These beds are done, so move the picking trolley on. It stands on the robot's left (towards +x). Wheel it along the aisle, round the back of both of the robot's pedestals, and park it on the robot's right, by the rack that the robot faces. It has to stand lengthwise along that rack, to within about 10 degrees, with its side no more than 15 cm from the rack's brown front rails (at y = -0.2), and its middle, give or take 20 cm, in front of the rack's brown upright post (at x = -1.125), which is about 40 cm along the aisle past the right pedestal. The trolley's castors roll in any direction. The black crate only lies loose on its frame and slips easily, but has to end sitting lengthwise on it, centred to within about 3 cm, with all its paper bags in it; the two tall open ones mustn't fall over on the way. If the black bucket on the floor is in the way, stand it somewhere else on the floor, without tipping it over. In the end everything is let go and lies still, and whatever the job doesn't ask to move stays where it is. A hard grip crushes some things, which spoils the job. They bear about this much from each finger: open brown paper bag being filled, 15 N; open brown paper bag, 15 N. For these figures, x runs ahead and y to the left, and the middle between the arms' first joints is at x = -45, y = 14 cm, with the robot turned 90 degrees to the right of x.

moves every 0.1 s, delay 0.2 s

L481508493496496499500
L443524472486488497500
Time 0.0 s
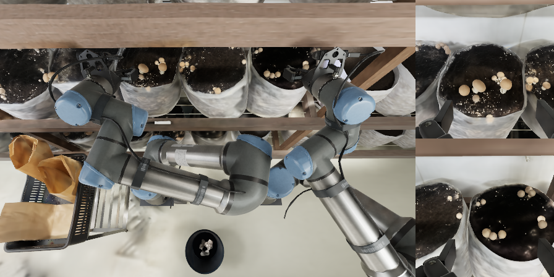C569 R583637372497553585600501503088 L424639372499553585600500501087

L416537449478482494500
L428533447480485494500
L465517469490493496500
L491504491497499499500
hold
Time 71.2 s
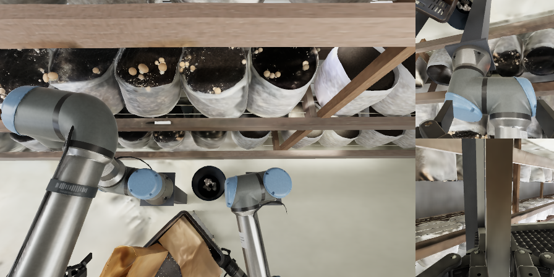C569 R509843198426505567433500426024 L405666224520582554403507525087

R509500509500495500490
R509500509500495500490
R511500512501495500490
R512500512501495500490
R511500513500495500490
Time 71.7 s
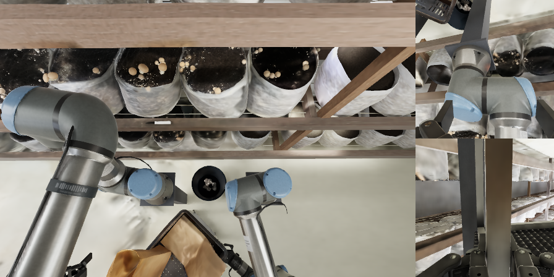C569 R514843203420504560439500420024 L405666224520582554403507525087

R511500513500494500490
R511500513500494500490
R511500512500495501490
R510500513501495501490
R509500515501495501490
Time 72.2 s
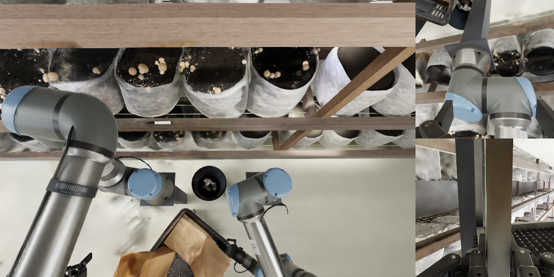C569 R518843208415504553447500415024 L405666224520582554403507525087

R509500515501495500490
R509500515500495500490
R509500515500495500490
R509500516501495501490
R509500516501495501490
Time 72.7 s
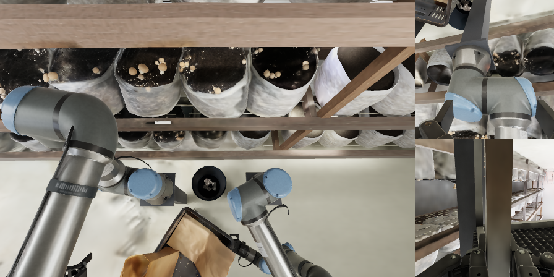C569 R523843213411504546454500411024 L405666224520582554403507525087

R509500515501495501490
R509501514500495500490
R510501513500495501490
R511500513500495501490
R512500513500495501490
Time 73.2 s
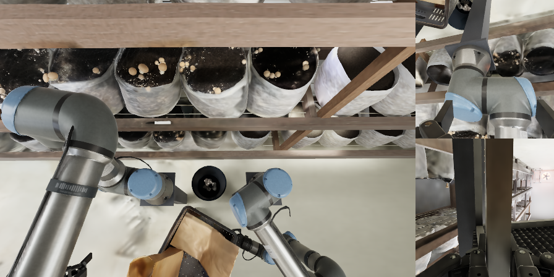C569 R527843219408503539461500408024 L405666224520582554403507525087

R511500513500495500490
R511500513501495500490
R510500513501495501490
R512500511501496501490
R513500510500496501490
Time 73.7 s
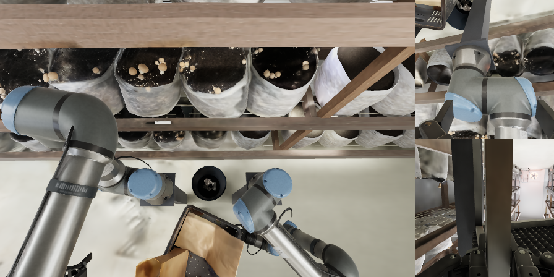C569 R533843224405502531469500405024 L405666224520582554403507525087

R514501508500497500490
R513501508500496501490
R513500507500497501490
R514500508500496501490
R515501507500497500490
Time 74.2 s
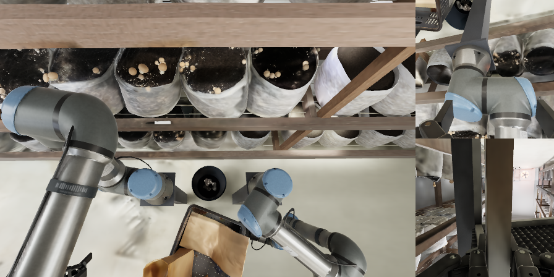C569 R539843228403501526474500403025 L405666224520582554403507525087

R514501508500496500490
R514500506
R514500505500497501490
R515500504
R517500503500497501490
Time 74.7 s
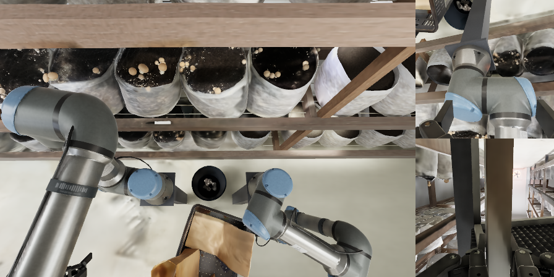C569 R546843231402501520480500402025 L405666224520582554403507525087

R516501504
R516501503500497500490
R516501503
R516501503500498500490
R517501503500498500490
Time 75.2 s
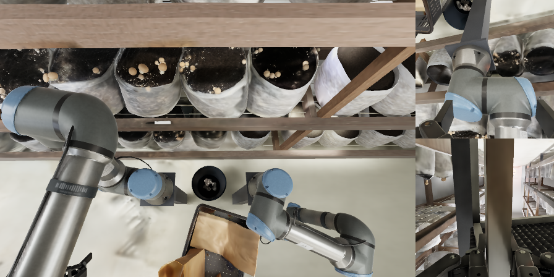C569 R552842232401500517483500401025 L405666224520582554403507525087

R517501502
R518501501500498500490
R518501501
R518501502500498500490
R518501502
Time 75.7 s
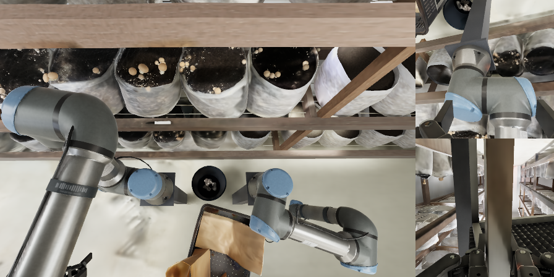C569 R560842233401499514486500401025 L405666224520582554403507525087

R518501502500498499490
R518501501
R517500501500498500490
R518500501
R518500501500498500490
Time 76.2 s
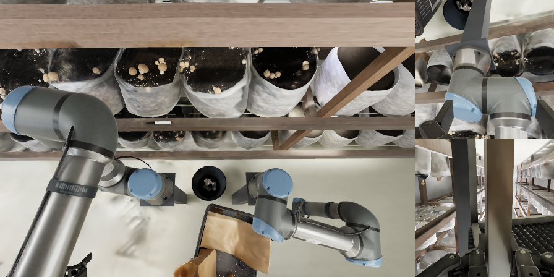C569 R567843234401500512488500401025 L405666224520582554403507525087

R517500501
R517500501500498500490
R517500501
R518500501500498500490
R517501501
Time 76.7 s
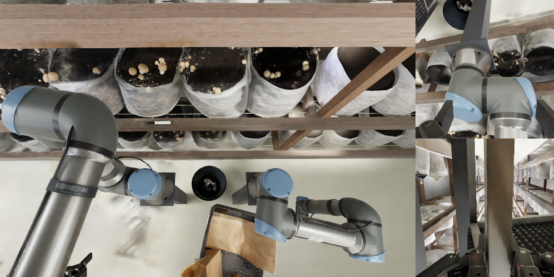C569 R575842234400499509491500400025 L405666224520582554403507525087

R517501501
R517500501500499500490
R518500501
R519500501500498499490
R518500500
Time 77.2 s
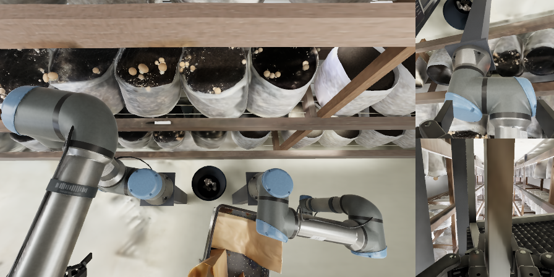C569 R582842235400499507493500400026 L405666224520582554403507525087

R518500501
R517500500500499500490
R517500501
R517500500
R518500501500499500490
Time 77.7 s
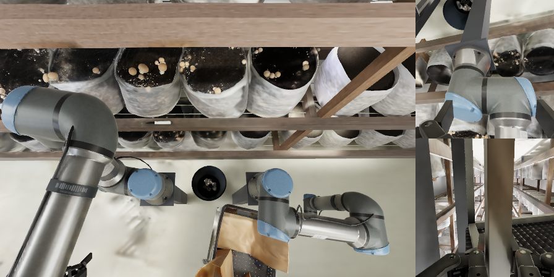C569 R589843235400500505495500400026 L405666224520582554403507525087

R518500501
R518500501500498500490
R517500500
R517500501
R518500501500499500490
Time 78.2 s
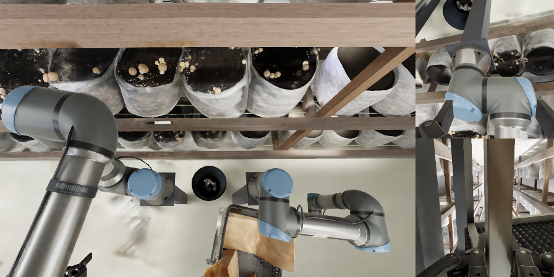C569 R597843235400500504496500400026 L405666224520582554403507525087

R518500501
R517500501
R516500500500499500490
R517500501
R518500501
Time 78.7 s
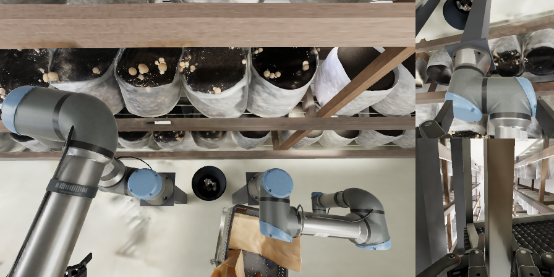C569 R604843235400500502498500400026 L405666224520582554403507525087

R517500501500499500490
R516500501
R515500501500498500490
R515500500
R515500501
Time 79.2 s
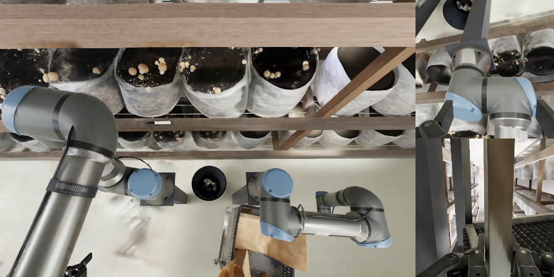C569 R613843235400501501499500400026 L405666224520582554403507525087

R515500500
R515500501500499501490
R515500501
R515500501
R515501501
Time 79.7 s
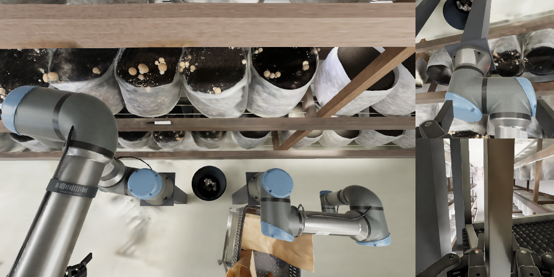C569 R620842235400500499501500400026 L405666224520582554403507525087

R515501501500499501490
R515501501
R515501501
R515501501500499500490
R515501501
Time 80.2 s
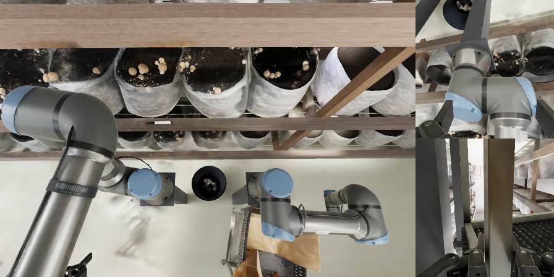C569 R627842236400500498502500400027 L405666224520582554403507525087

R515501501
R515501500500499500490
R516501501
R516501501
R515501501500499500490
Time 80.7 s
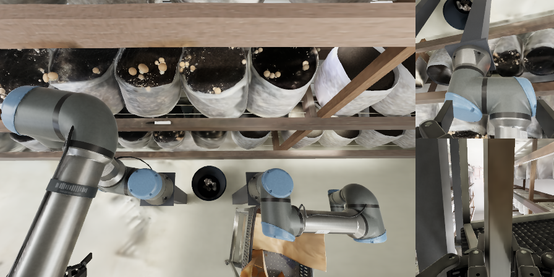C569 R635842236400500497503500400027 L405666224520582554403507525087

R514501501
R515501502
R516501502500499501490
R515501502
R515501502
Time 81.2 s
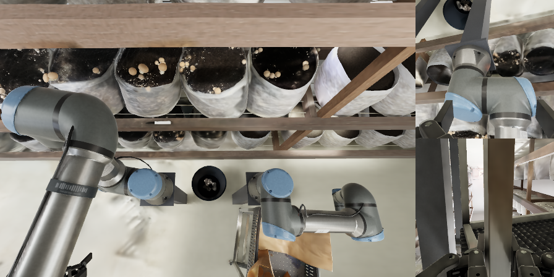C569 R642842236400500496504500400027 L405666224520582554403507525087

R515501501500499500490
R516501502
R515501502
R514501504500498500490
R513501506
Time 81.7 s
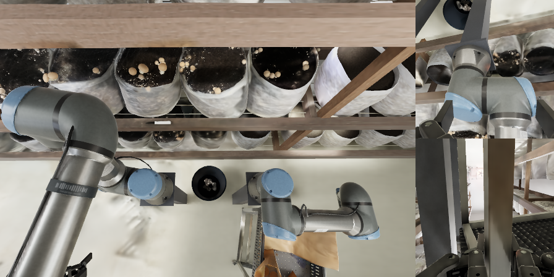C569 R650842237400500495505500400027 L405666224520582554403507525087

R503501509500498500490
R494501509500498500490
R486501511500497501490
R487501508500496500490
R485501507500496500490
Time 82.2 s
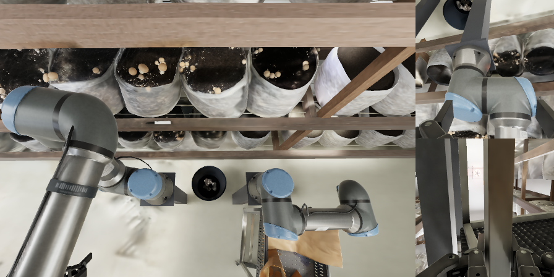C569 R649843240400499491509500400027 L405666224520582554403507525087

R484501505500496499490
R484501505500496500490
R485501505500495500490
R485501504500495500490
R484501505500495500490
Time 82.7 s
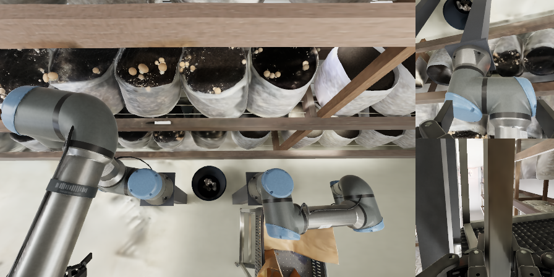C569 R642843242401499484516500401027 L405666224520582554403507525087

R485501504500495500490
R485501504500495500490
R485501503500495499490
R484501503500495499490
R484500503500495499490
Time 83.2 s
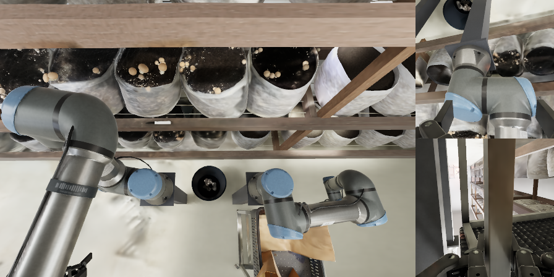C569 R636843244403499477523500403027 L405666224520582554403507525087

R484500503500495500490
R484500503500495500490
R484500503500495500490
R485500502500495500490
R485500502500495500490
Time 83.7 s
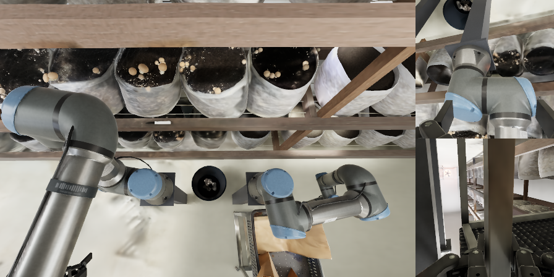C569 R627843245405500469531500405027 L405666224520582554403507525087

R485500502500495500490
R484500502500495500490
R484500502500495500490
R484500502500495500490
R484501502500495500490
